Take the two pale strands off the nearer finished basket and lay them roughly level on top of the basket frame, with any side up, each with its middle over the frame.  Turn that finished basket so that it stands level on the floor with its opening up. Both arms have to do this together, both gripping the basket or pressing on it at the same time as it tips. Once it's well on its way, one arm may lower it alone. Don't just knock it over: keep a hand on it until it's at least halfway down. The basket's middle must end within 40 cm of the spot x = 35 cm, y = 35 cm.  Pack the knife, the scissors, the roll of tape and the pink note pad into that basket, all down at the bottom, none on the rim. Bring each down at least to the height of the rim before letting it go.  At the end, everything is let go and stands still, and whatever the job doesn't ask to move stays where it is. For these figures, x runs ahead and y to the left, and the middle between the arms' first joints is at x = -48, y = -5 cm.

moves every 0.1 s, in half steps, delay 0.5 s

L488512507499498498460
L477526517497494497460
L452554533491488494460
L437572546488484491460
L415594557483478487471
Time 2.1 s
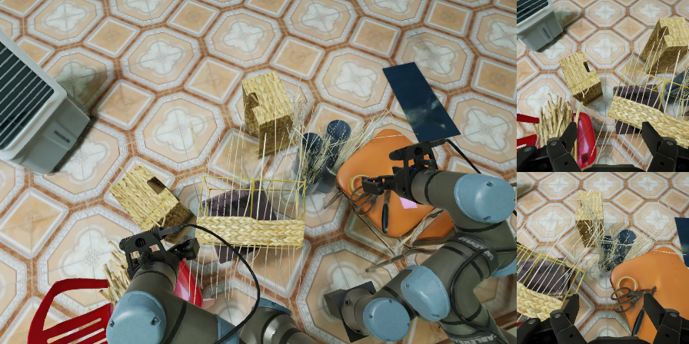C570 R588674312486587547595498530087 L451674267484588546595501532087

L410602564483476487482
L405604567483476487500
L405604567483476487500
L403604566483476487500
L405604567483476487500
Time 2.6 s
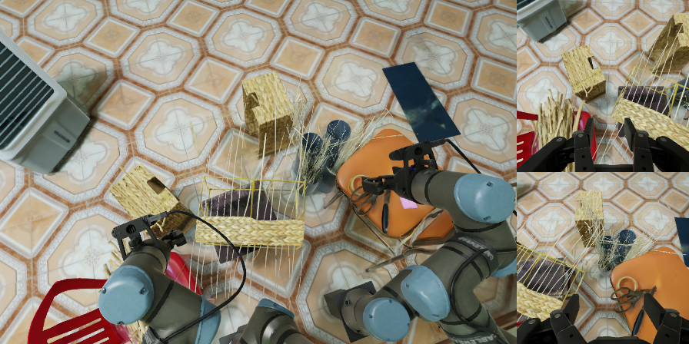C570 R588674311486587547595498530087 L440686274485591538591498541032

L405602567483476487500
L404604569483476487500
L404604569483476487500
L405606567483476487500
L412596560483478487500
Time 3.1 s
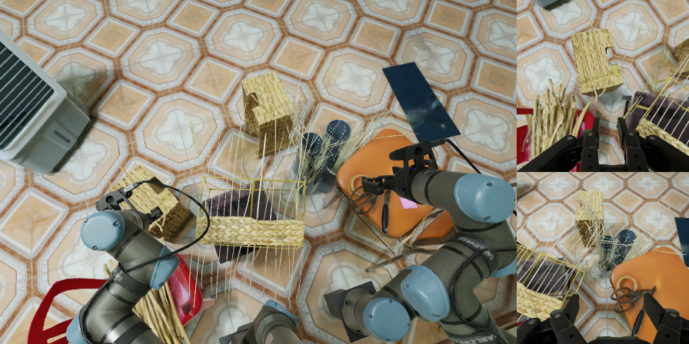C570 R588674311486587547595498530087 L418710289488597522581497558028

L420590556485478488500
L442566543488484491500
L457550530491488494500
L482522514497496497500
L492510506
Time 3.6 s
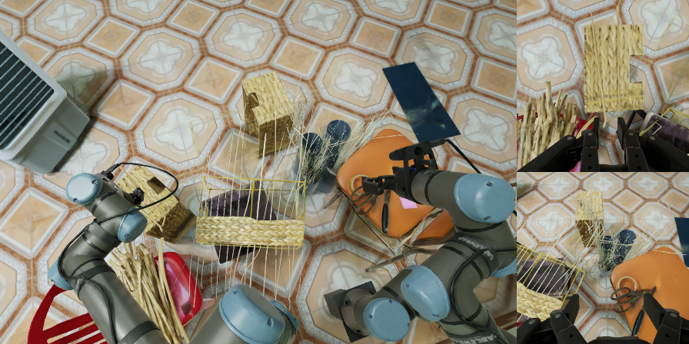C570 R588674311486587547595498530087 L397734304496600506568498573028

hold
hold
hold
L490514506
L483528510
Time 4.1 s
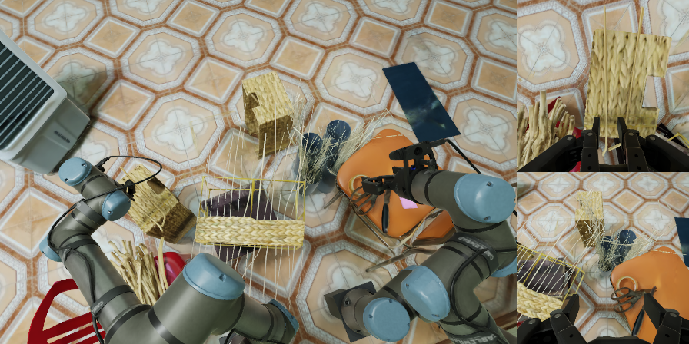C570 R588674311486587547595498530087 L388744311500600500562500579028

L468558521
L460578527
L464584526500498500500
L477576517
L490562508
L497556503
L500532500
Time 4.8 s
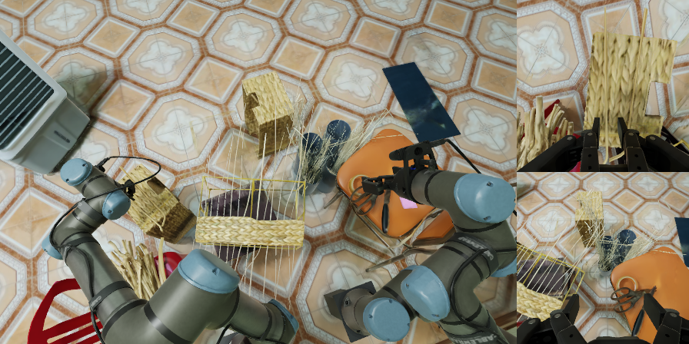C570 R588674311486587547595498530087 L383753314500600500562500579028

L500514500
hold
hold
L500502500500500500472
L500502500500500500472
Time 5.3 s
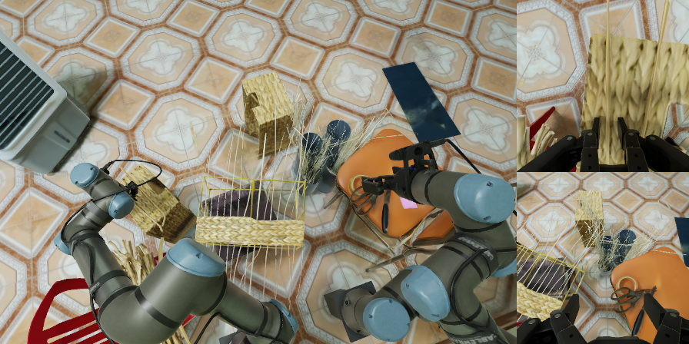C570 R588674311486587547595498530087 L380766316500600500561500579028

L500500500500500500473
L500500500500500500487
L500478500500500500492
L500458500500500500492
L508416494500500500492
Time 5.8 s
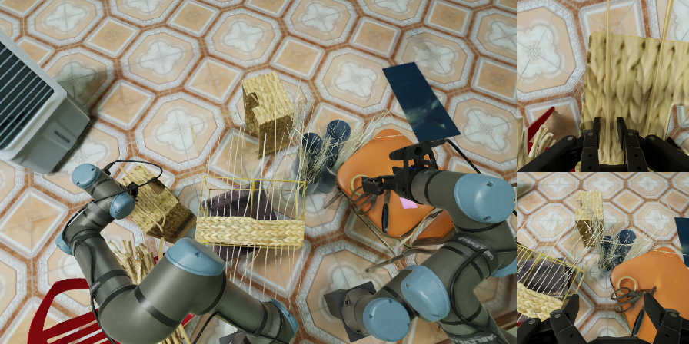C570 R588674311486587547595498530087 L380766316500600500561500579012

L516390487
L521396483
L520424485
L513462491
L505482495
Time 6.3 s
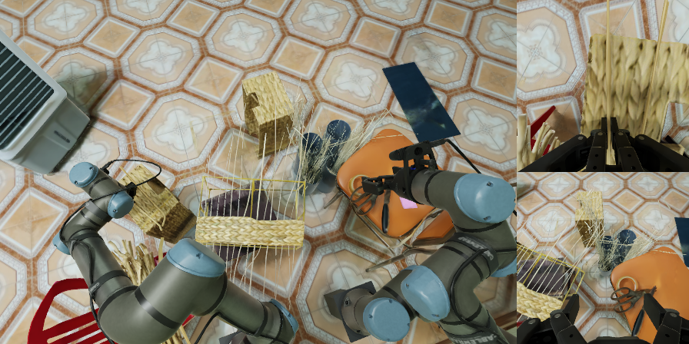C570 R588674311486587547595498530087 L381762316501600500561500579008

L500496500
hold
hold
hold
hold
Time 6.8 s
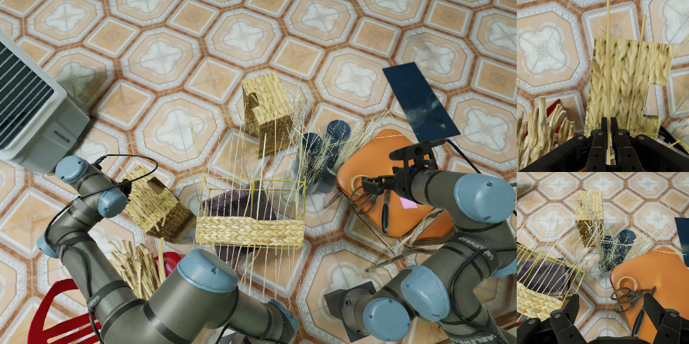C570 R588674311486587547595498530087 L384746313501600500561500579008

hold
L516492496500498500492
L529482493500496500492
L562466483500490500492
L582456478500486500492
L611446468500482500492
L622444465500480500492
L636450460500478500492
L636458460500478500492
L640470459500478500492
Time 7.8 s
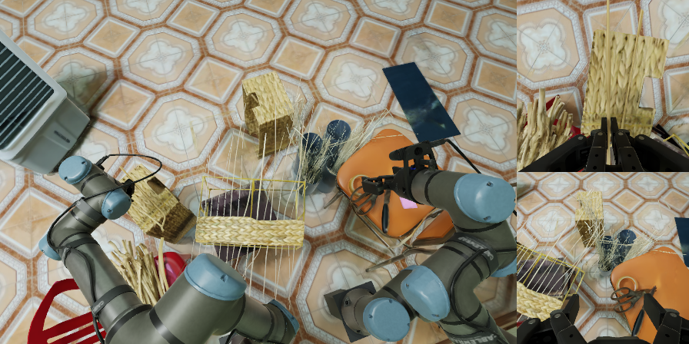C570 R588674311486587547595498530087 L393740310500600500557500582008

L640476459500478500492
L643488458498478500492
L643494458498478500492
L643500458500480500492
L643500458500480500492
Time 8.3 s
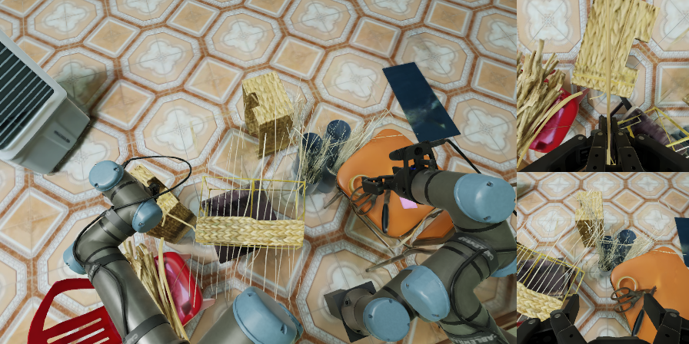C570 R588674311486587547595498530087 L420730302500600500544500590008

L642502460500480500492
L642502460500478500492
L643502458500478500492
L643500458500478500492
L627526462500482500492
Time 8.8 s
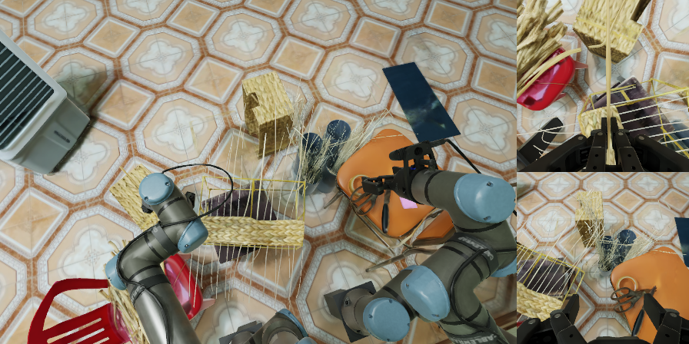C570 R588674311486587547595498530087 L456727292500600500526500596008

L612550466500484500492
L563576481500490500492
L527580492
L500570500
L500554500
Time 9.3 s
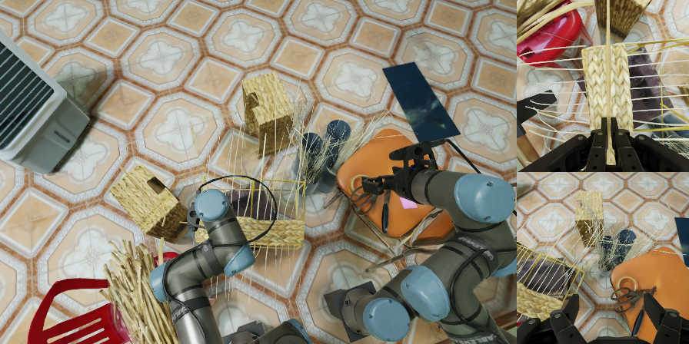C570 R588674311486587547595498530087 L485727284500600500511500599008

L500528500
L500514500
hold
hold
hold
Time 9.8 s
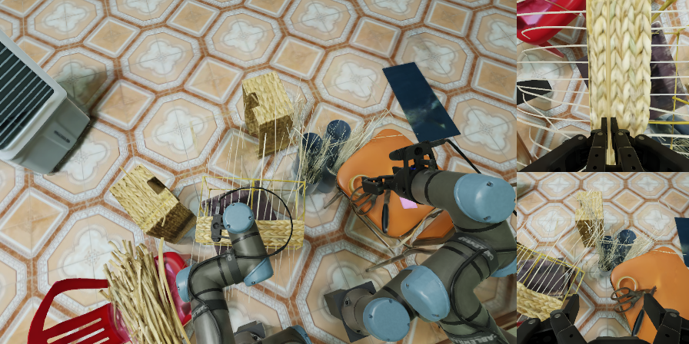C570 R588674311486587547595498530087 L496743280500600501505499600008

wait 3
L500500500500500500520
L500500500500500500520
L500482500500500500520
L500466500500500500511
L488430505
L477408511
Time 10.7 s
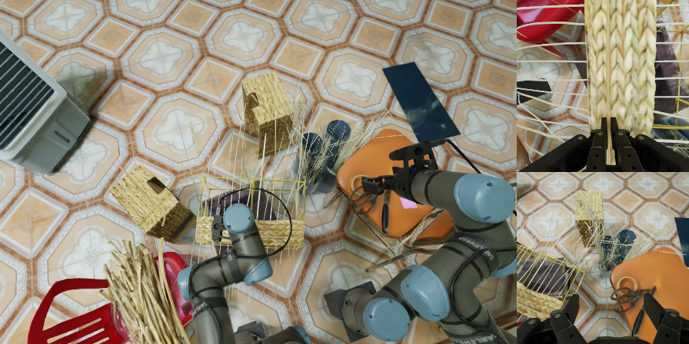C570 R588674311486587547595498530087 L496745280500600500505500600008

L431416530500512500500
L396442544500524500500
L366478555500530500500
L366492555500528500500
L362504556500526500500
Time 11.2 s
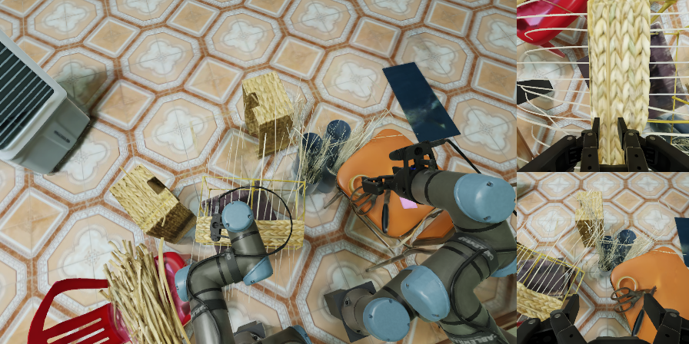C570 R588674311486587547595498530087 L495737281500600500505500600028

L362502558500528500500
L362504558500528500500
L362502556500528500500
L362508556500526500500
L362510556500526500500
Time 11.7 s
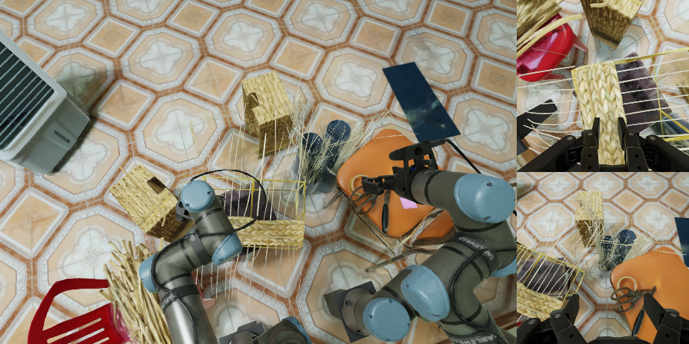C570 R588674311486587547595498530087 L470728291500600500523500597028

L364520556500526500500
L364526554500528500500
L367540553500528500500
L369546553500528500500
L383552547500524500500
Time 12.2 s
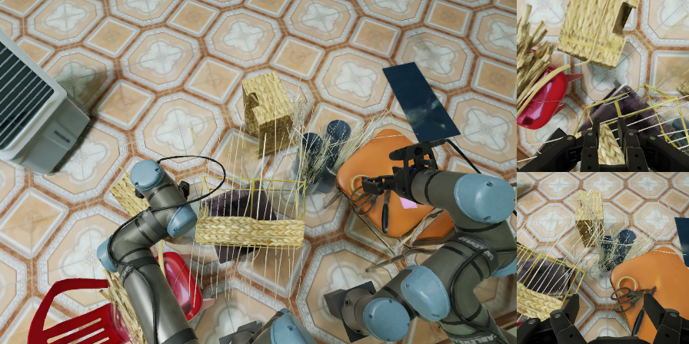C570 R588674311486587547595498530087 L439729304500600500543500590028

L395550541500522500500
L425540528500516500500
L445530521500512500500
L475514510
L488504505
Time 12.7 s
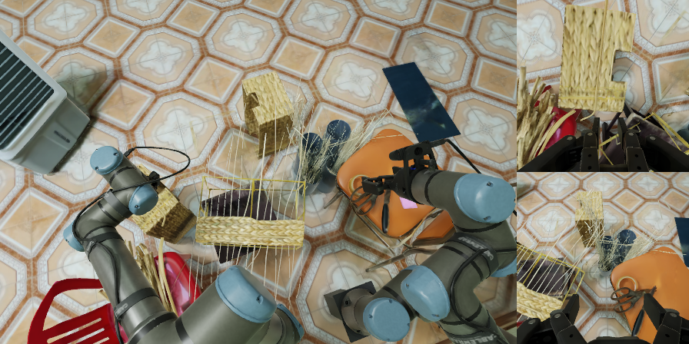C570 R588674311486587547595498530087 L406739318501600500563500577028

hold
hold
hold
L495514505
L489528510
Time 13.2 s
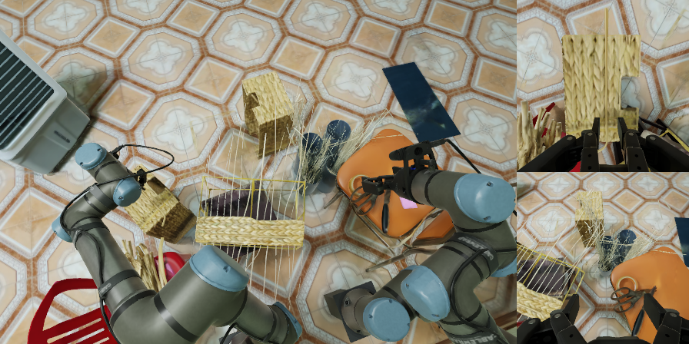C570 R588674311486587547595498530087 L395745322501600500570500572028

L481558518
L476574523
L479580519
L486572513
L495558505
L498552501
L500530500
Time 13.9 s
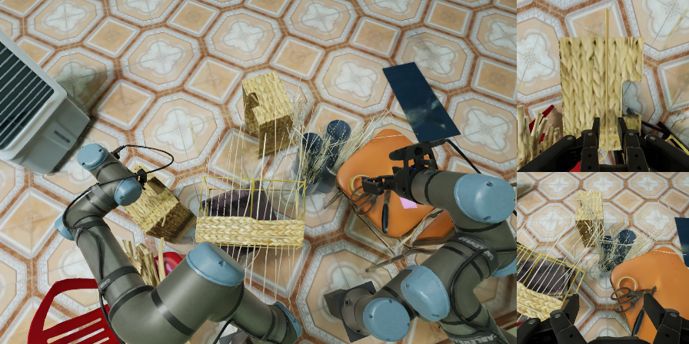C570 R588674311486587547595498530087 L392753325501600500570500572028

L500516500
hold
hold
hold
hold
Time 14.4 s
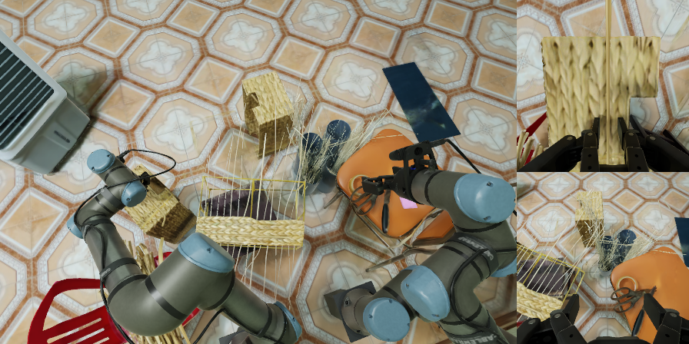C570 R588674311486587547595498530087 L390765326500600500570500572028

L500500498500500500472
L500500498500500500472
L500500500500500500473
L500496500502500500488
L500476500502500500492
L500456500500500500492
L506416493500500500492
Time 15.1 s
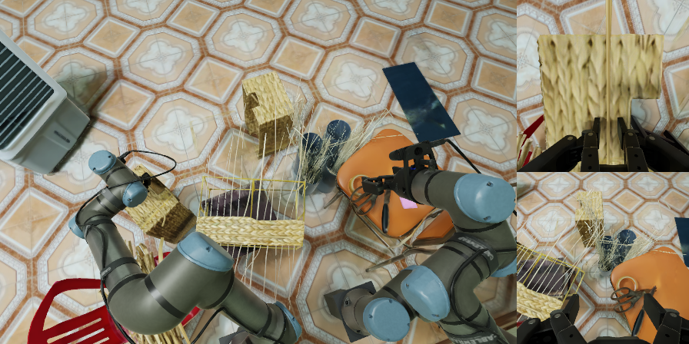C570 R588674311486587547595498530087 L390767326501600500570500572020

L514392487
L521398483
L519424482
L511464488
L505484495
